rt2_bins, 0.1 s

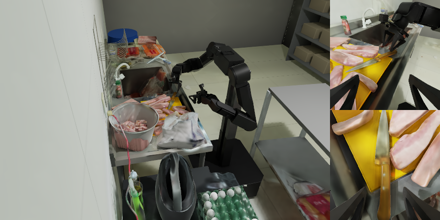R 337 -187 256, 24 50 -83, 90 -44 0, 58. L 239 23 334, 48 -85 -23, -87 -50 1, 79. Camera 767 1511 1325, -17 -79 -59, -98 20 0

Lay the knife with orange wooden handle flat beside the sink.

0 128 128 128 128 128 128 109 128 128 128 128 128 128 51
